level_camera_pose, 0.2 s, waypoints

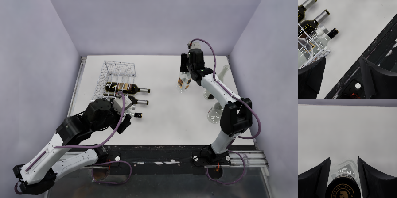R 227 747 659, -3 48 88, 100 -1 3, 49. L -107 686 294, 60 58 54, 66 1 -75, 66. Camera 961, 0 87 49, 100 0 0
R557687415497548588600499503049 L473672323560558554566501425066

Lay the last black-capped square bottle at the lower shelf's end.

R557684416497546589600499503049 L473672323561558554566501425066
